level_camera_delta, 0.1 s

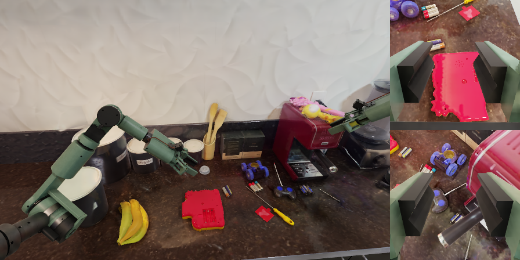R 496 352 572, -54 75 38, 61 4 79, 37. L -13 478 510, 74 67 0, 0 0 -100, 35. Base. Camera 690, -1 53 85, 100 1 0

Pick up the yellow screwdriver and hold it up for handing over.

R475537471493503494501 L500500500500500500499 B500500500
